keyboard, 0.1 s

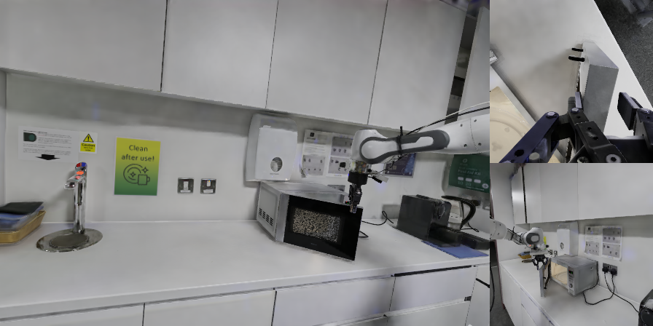R 497 250 1005, 1 100 5, -25 5 -97, 42. Camera 491, 1 10 99, 99 -11 0

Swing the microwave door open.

> a16 s21 e3 x1
